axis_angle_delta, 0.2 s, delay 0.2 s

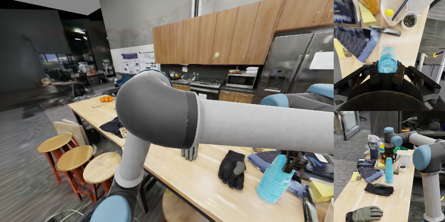R 448 -471 213, 0 0 -100, -100 0 0, 52. Camera -33 -244 607, 76 48 -44, 51 -86 -5

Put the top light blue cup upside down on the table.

position: 0.0 0.3 9.3; gripper: 1.2
